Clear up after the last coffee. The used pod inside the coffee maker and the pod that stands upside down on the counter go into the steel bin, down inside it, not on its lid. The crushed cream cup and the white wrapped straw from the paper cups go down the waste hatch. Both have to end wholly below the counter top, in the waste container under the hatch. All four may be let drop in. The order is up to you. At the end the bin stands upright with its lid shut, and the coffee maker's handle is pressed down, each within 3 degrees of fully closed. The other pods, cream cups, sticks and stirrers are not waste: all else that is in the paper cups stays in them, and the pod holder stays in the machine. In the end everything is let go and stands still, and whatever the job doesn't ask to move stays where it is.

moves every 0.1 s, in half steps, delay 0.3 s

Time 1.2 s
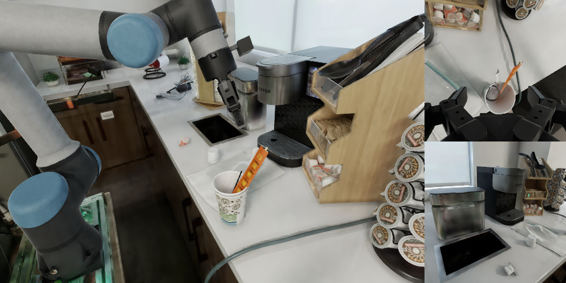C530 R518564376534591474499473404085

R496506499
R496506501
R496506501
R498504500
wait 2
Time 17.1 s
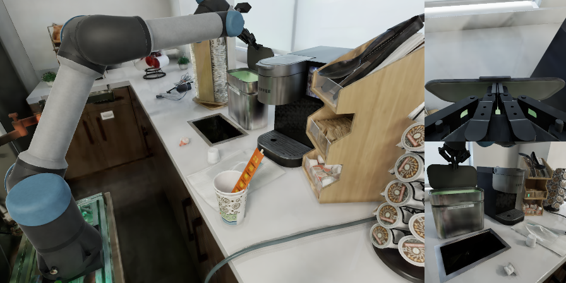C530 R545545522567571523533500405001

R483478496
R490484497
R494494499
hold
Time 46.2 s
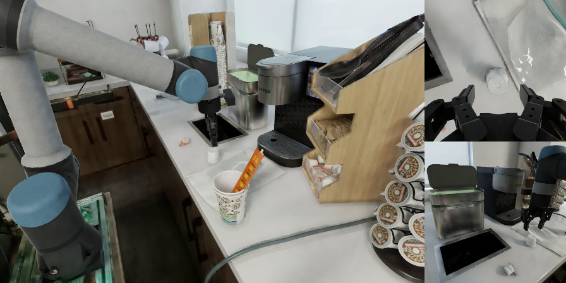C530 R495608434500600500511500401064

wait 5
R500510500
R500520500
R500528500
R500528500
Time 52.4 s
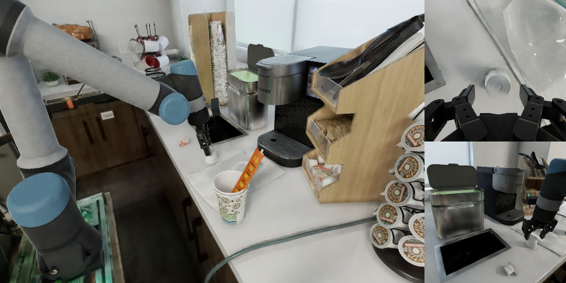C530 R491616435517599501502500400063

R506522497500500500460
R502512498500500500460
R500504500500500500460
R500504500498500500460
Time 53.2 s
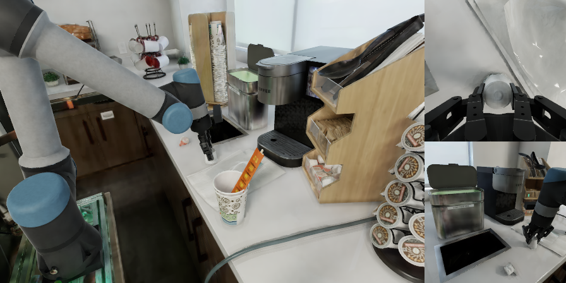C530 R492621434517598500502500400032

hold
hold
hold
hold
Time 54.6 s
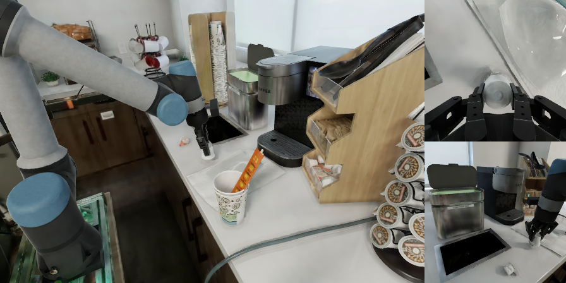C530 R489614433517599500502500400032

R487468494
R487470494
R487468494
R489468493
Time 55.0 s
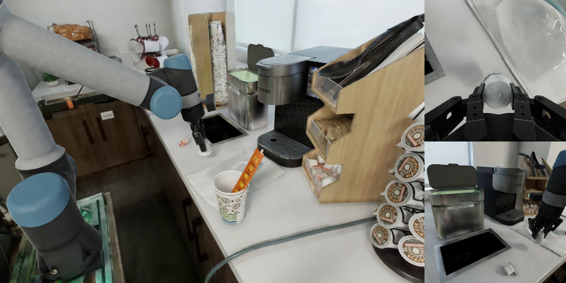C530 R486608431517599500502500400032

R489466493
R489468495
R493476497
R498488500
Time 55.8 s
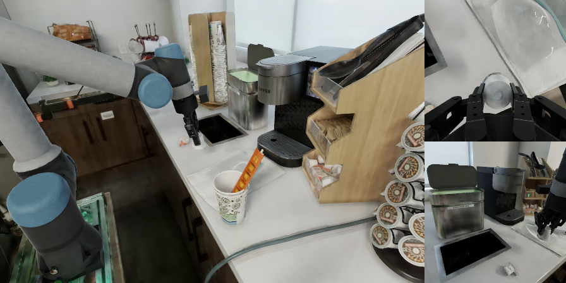C530 R483601430517599500502500400032

R502496500
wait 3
R507496505
R523482519502506498490
R548464540503512493490
R572444562507518489490
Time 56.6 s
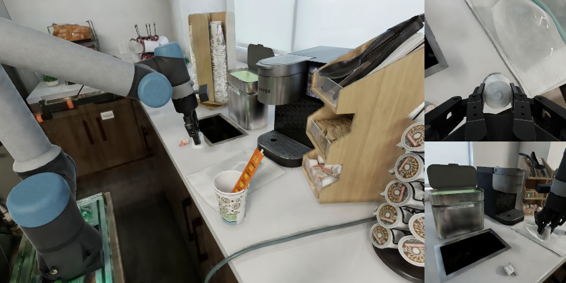C530 R483601430517599500502500400032

R589430584508520487490
R600418603512524484490
R606410618514528484490
R608404630518530481490
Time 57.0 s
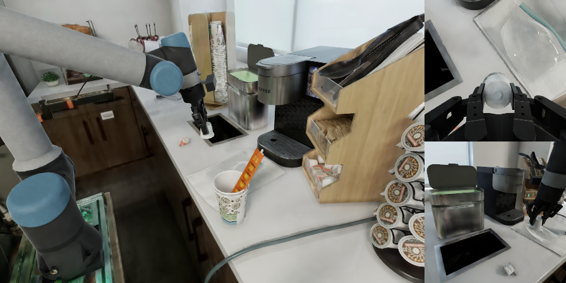C530 R495591440523597502493504400032

R605402641520532481490
R598404646524532482490
R586408647524532484490
R573416643526530486490
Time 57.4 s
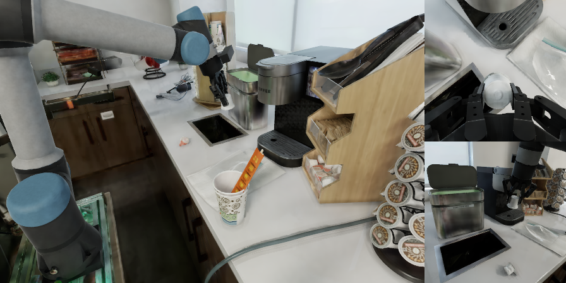C530 R514573463536593507476516404032

R560424637524528486490
R548434626525524488490
R536444610523522491490
R525458591519518493490
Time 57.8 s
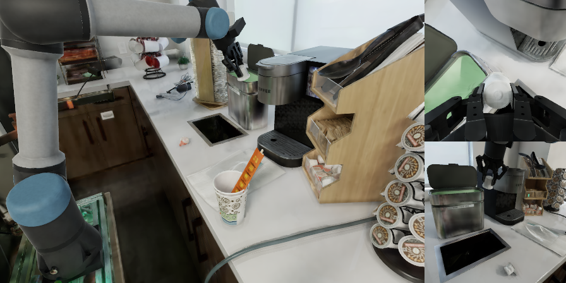C530 R529557489547587514461534415032

R516472566516514496490
R508486543510508497490
R503498518
R501504506
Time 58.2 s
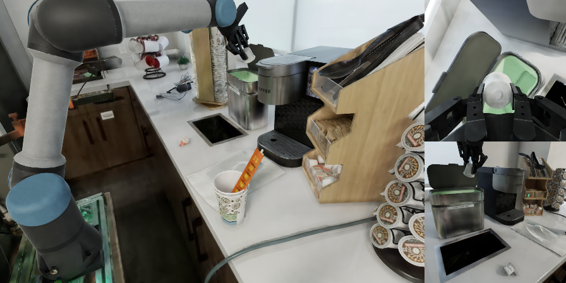C530 R534547506553583519453547425032

R500506502
R500506502
R500506502
R500504502
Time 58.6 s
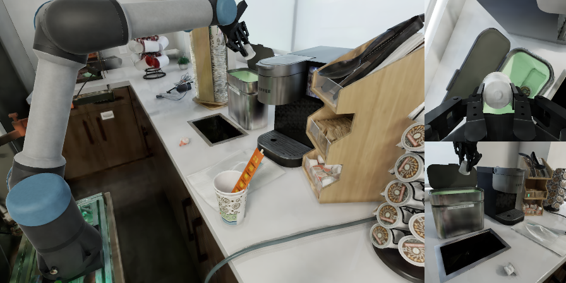C530 R535546509554582520452549427032

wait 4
R500498500500500500538
R500492500500500500538
R500492500500500500538
R500496500500500500530
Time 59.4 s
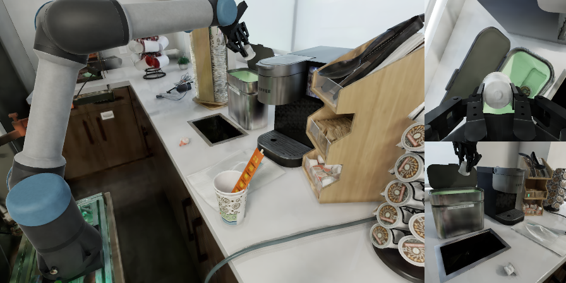C530 R535546509554582520452549427032

R500500500500500500519
R500500500500500500506
hold
hold
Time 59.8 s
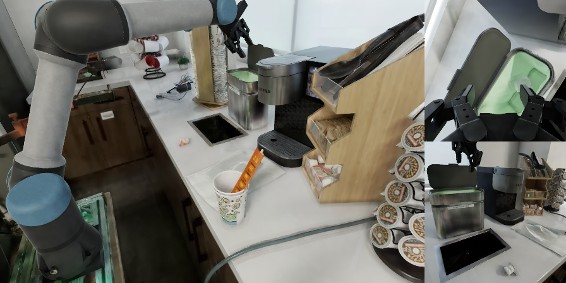C530 R535546509554582520452549427070

hold
hold
hold
R513494508
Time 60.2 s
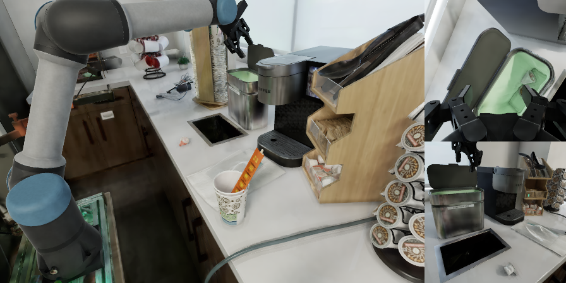C530 R535545509554582520452549427070

R536486525
R545484532
R529490520
R511498505
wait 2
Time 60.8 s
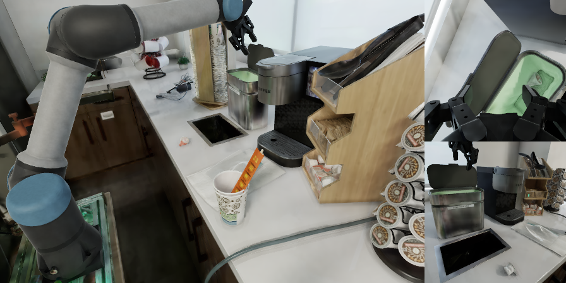C530 R540543513554582519452549427070

hold
R515496506
R542494522
R563494533
R559498530
R532500514
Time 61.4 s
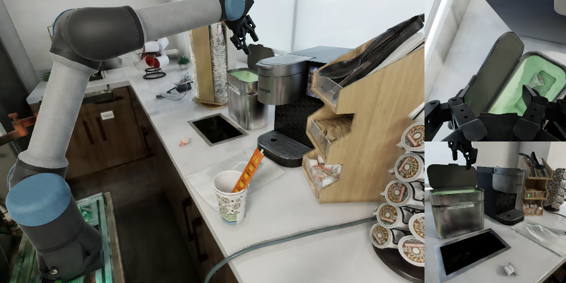C530 R543543515554582519452549427070

R510502503
hold
hold
hold
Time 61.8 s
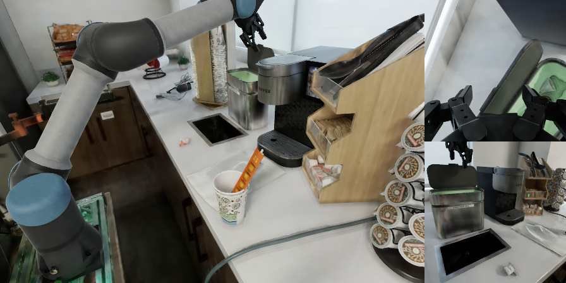C530 R550543518554582519452549427070

R502510500
R502522500
R502530502
R502528500
R502526500
R502528500
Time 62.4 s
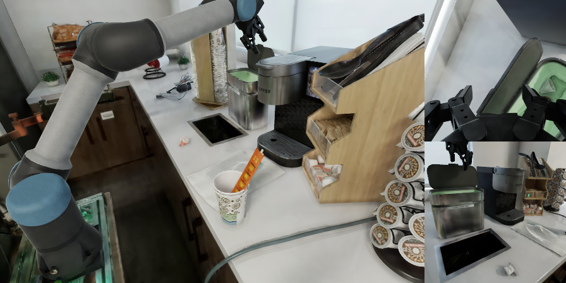C530 R551547518554582519452549427070

R494522499
R487516494501500496500
R477508491503500492500
R472502490505500489500
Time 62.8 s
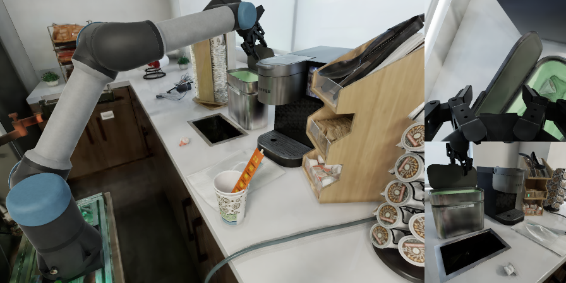C530 R551552519554582519452549427070

R468498490503500492500
R468496488503500493500
R468496490501500494500
R468496490503500493500
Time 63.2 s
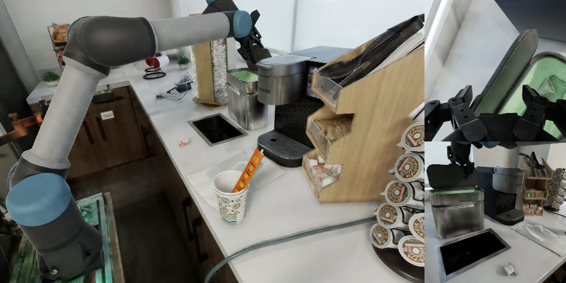C530 R547554517558579521455552428070

R468498490
R468500488503500495500
R468502490
R468502490501500494500
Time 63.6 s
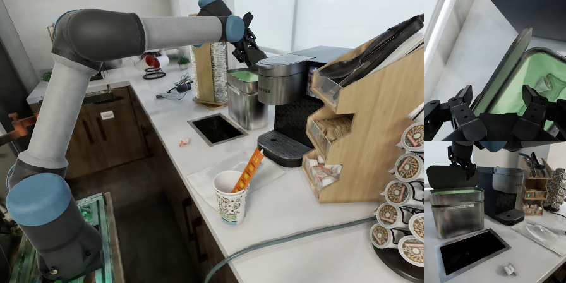C530 R542555515560577522456554428070

R468502490
R470504490501500494500
R470506490503500495500
R473508492503500493500
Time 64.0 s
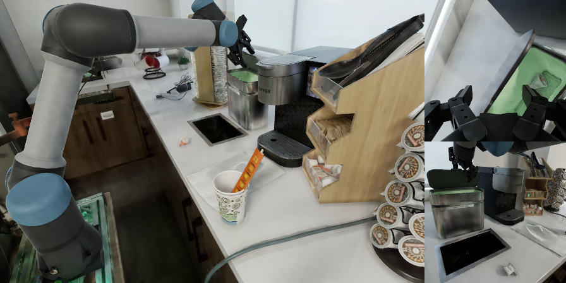C530 R537557513562575522458556428070

R473510492503500493500
R475510492503500493500
R475512492
R477514491501500496500
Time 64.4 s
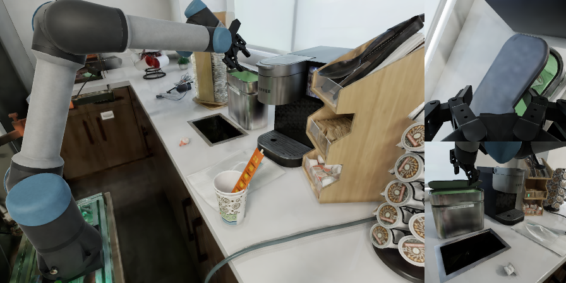C530 R532560511565573523460558429070

R479512493
R481510495
R483506496
R483506496
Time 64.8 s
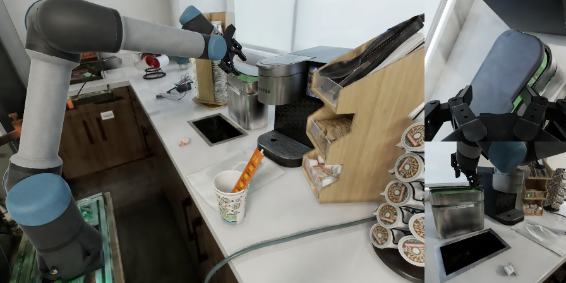C530 R528563510566571523461559430070

R483504494
R481502495
R481496493
R479490493
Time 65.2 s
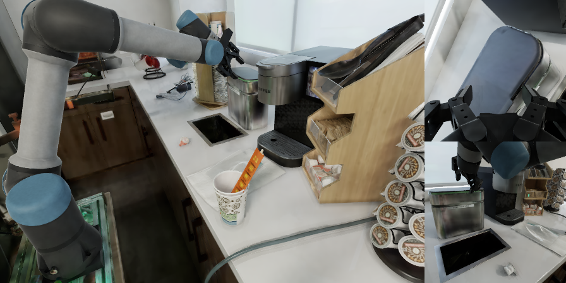C530 R526566509566571523461559429070

R485488496
R488480498
R490472497
R489464495502500500492
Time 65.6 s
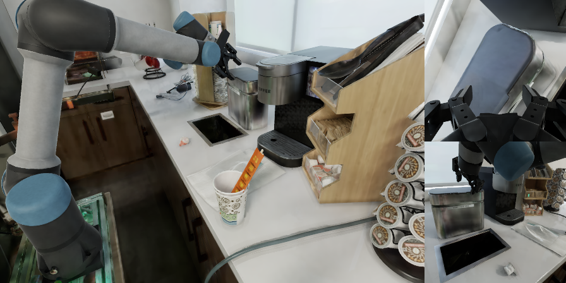C530 R523565508566571524461559429070

R490462497502500498492
R492460497502500498489
R492460499
R494470499
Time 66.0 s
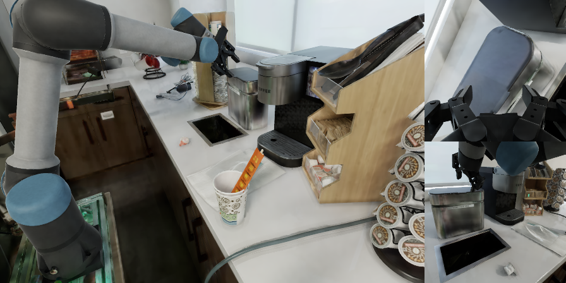C530 R522562508566571524461559430063

R496482501
R498490500
R498490500
R498492500
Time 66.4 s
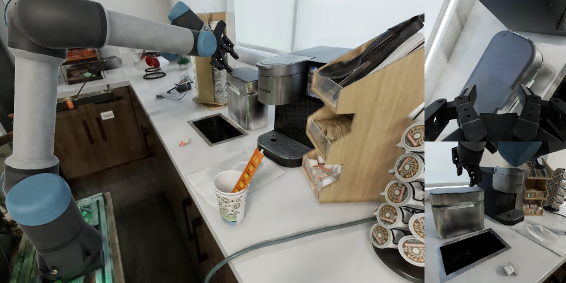C530 R521558507566571524461560430059

R498494500
R498496500
hold
hold
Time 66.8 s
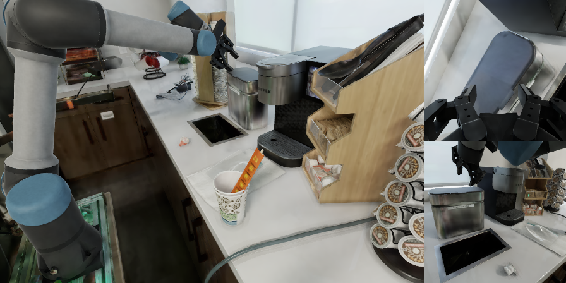C530 R521557507566571524462560430059

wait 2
R495506497496498503500
R484526490489490506500
R467554479477480511500
R447582465468470517500
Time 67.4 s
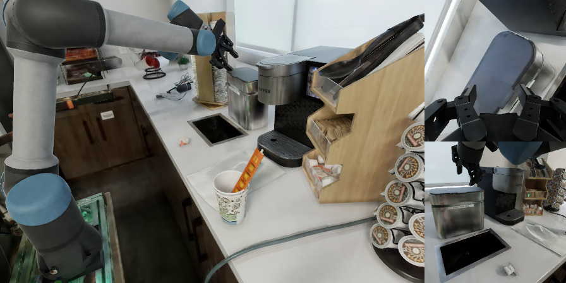C530 R520557507566571524462560430059

R428604452461460524500
R410618438458452528500
R394628426456446533500
R381628418456444535500
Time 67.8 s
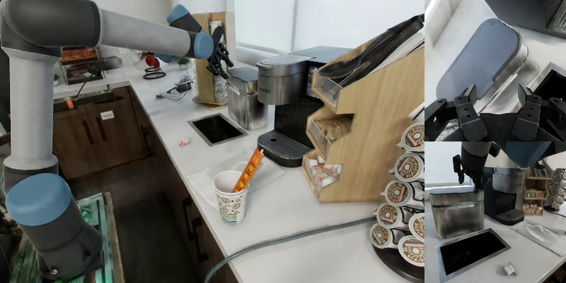C530 R512569502556581521470543415059

R374624411459442536500
R372616409465444537500
R374604409471448538500
R381588416477454536500
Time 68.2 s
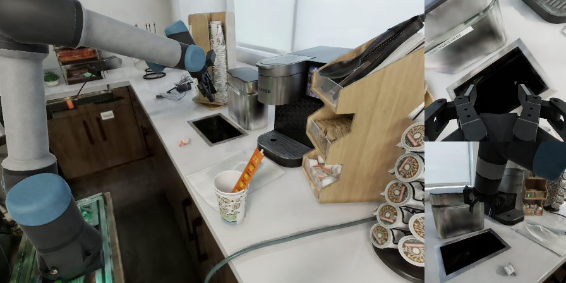C530 R491591488531594512497513401059

R396568426482460531500
R419550443489470524500
R450532463494482517500
R477516483497492508500
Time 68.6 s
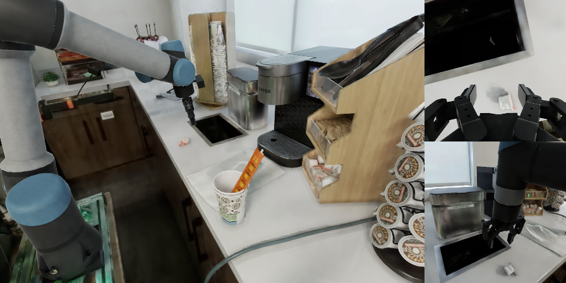C530 R469607473507600502526500403059

R495508493
R497504496
R499504496
R500504498
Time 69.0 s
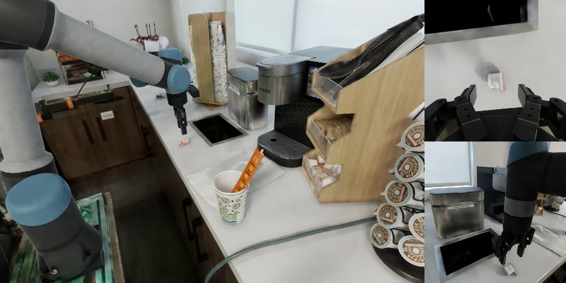C530 R463611469500600500534500406059

R500504498
R498504498
R498504498
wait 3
R500512502
R500524502
R500534502
R498534502
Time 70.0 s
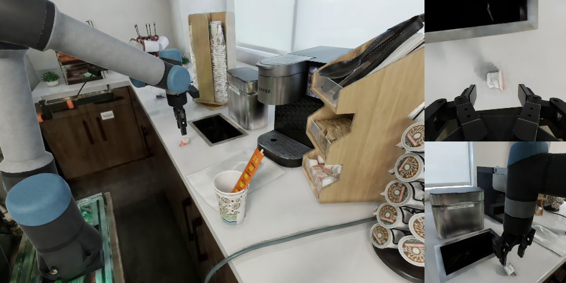C530 R463611469500600500534500406059

R498532502
R498530502
R498522502
R498520502
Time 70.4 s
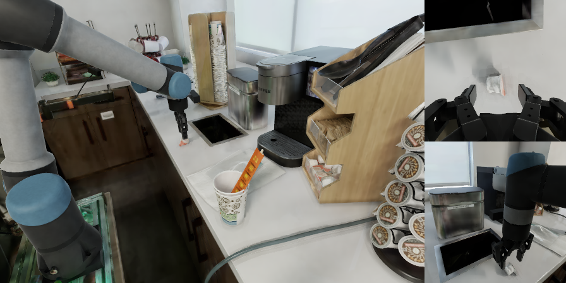C530 R463618469500600500534500406059

R496520503
R496522503
R496514503500500500460
R498506500500500500460
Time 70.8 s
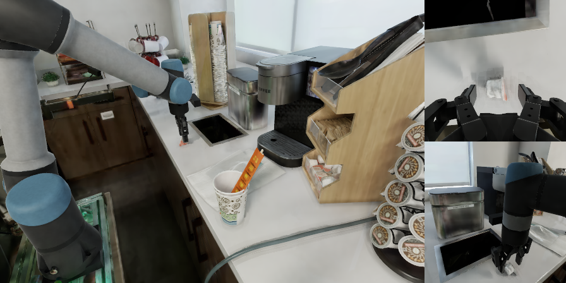C530 R463621469500600500534500406059

R498502500500502500460
R498502500500502500460
R498502500500500500471
R498502500500500500479
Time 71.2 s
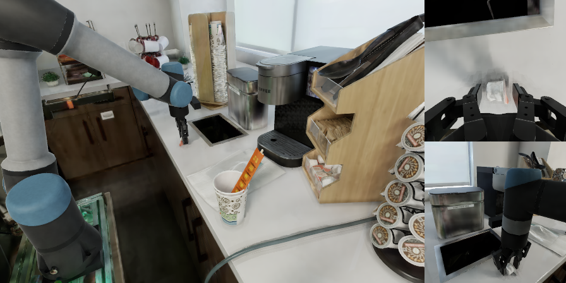C530 R463623469500600500534500406029

R498502500500500500479
R500500500500500500480
hold
hold
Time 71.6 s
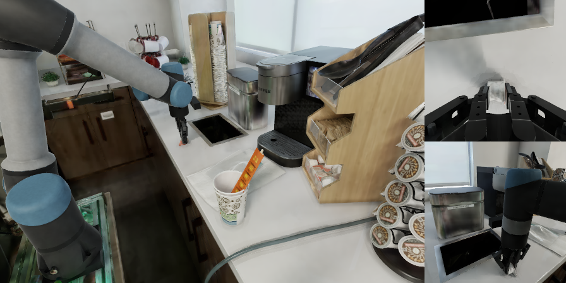C530 R463623470500600500533500406020

hold
hold
R500490500
R500478500
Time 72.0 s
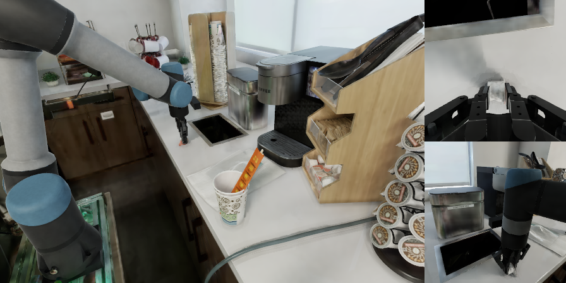C530 R463623470500600500534500406020

R500468500
R500464502
R502464502
R503462504
R503474504
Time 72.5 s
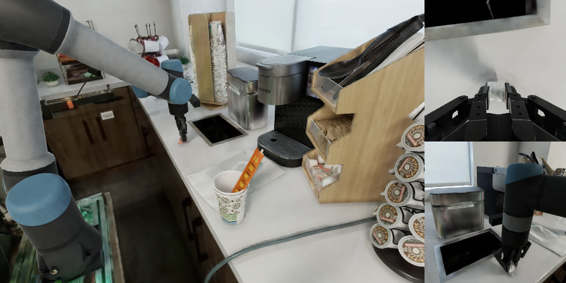C530 R462618469499600499534500406020

R503484504
R502492502
R502492502
R502492502
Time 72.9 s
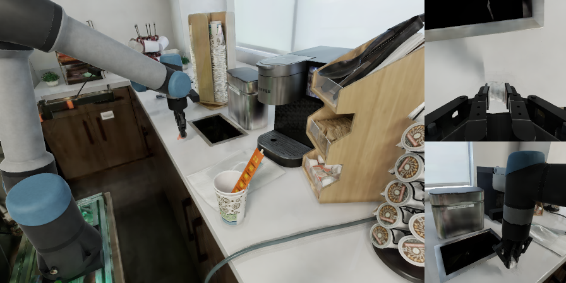C530 R462615469499600499534500406020

R502496502
hold
hold
hold
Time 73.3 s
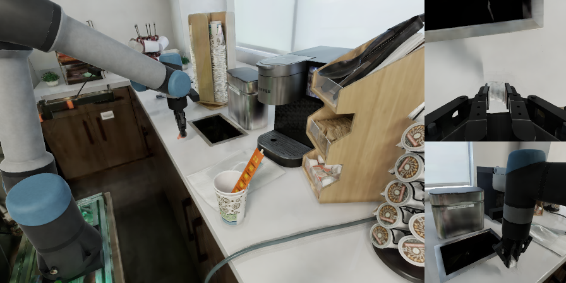C530 R463615469500600500534500406020

R546498526503496493490
R648498572511490478490
R738502607515482465490
R723506591513484466490
R620508546505492481490
R532508510
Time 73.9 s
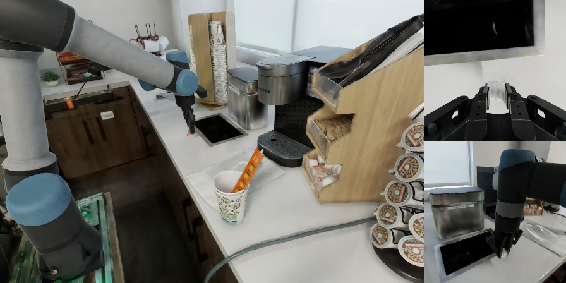C530 R484614480511599506539501408020

R500506498
R500506498
R500506498
R500506498
